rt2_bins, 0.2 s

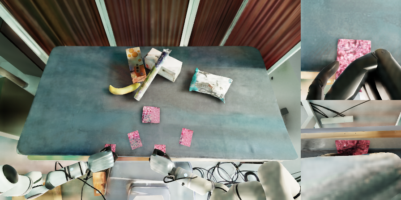R 283 -63 9, 43 -5 -90, 8 100 -2, 35, tips -21 94 128, -32 123 142, -30 81 87, -46 85 74, -65 86 72. L 298 200 9, 44 2 -90, -1 -100 -3, 35, tips 4 93 131, 19 124 144, 23 83 92, 38 90 76, 56 92 67. Camera 194 -30 854, 42 1 -91, -2 -100 -2

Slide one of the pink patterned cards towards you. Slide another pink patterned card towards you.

0 128 128 129 128 128 128 175 128 128 128 128 128 128 128 128 128 128 128 128 128 128 128 129 128 129 128 128 128 172 128 128 128 128 128 128 128 128 128 128 128 128 128 128 128
